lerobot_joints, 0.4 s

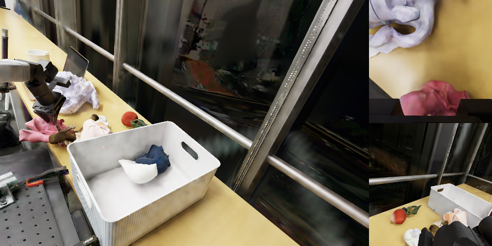R joints 51 146 133 -49 3 5, 356 439 49, 33 33 -89, 72 -70 0, 25. Camera 281 -387 560, 62 62 -49, 77 -60 22
{"j1.pos": 51.4, "j2.pos": 146.0, "j3.pos": 132.9, "j4.pos": -49.3, "j5.pos": 2.6, "j6.pos": 4.8, "grip.pos": 34}

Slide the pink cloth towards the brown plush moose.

{"j1.pos": 51.4, "j2.pos": 149.4, "j3.pos": 133.2, "j4.pos": -48.1, "j5.pos": 2.5, "j6.pos": 5.8, "grip.pos": 34}
